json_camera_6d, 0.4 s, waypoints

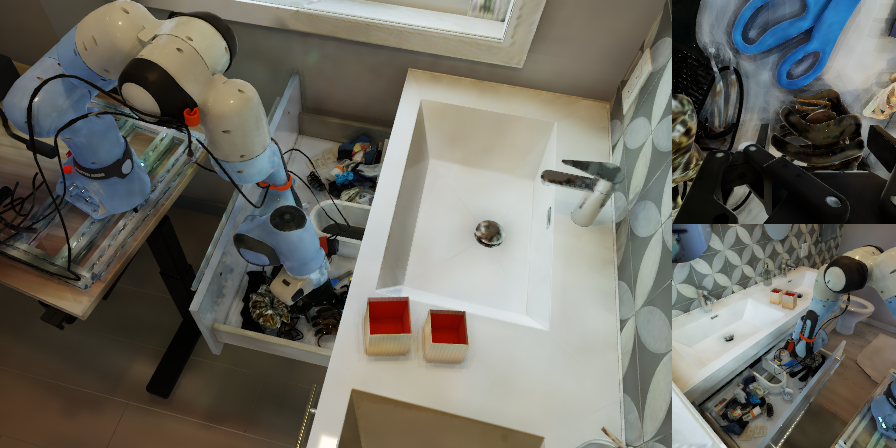R -18 222 1277, 22 67 71, 98 -13 -17, 88. Camera 930, 0 -57 -82
{"arm": {"position": [-0.018, 0.222, 1.277], "rotation": [0.020, -0.729, 0.684, 0.976, -0.133, -0.170], "gripper": 0.088}}

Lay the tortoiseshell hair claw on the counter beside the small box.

{"arm": {"position": [-0.018, 0.222, 1.277], "rotation": [0.019, -0.735, 0.678, 0.976, -0.132, -0.171], "gripper": 0.040}}
